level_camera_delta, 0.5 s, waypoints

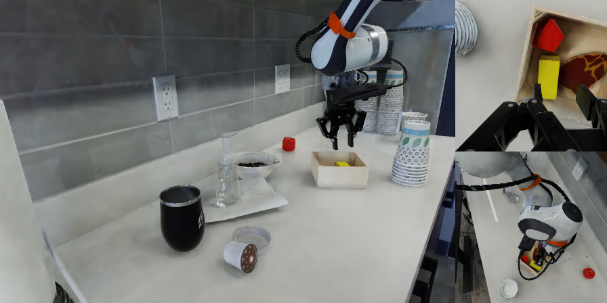R 327 266 840, 14 99 0, -99 14 -8, 43. Camera 368, -1 31 95, 100 4 0

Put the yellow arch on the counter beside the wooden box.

R507549522501503501499
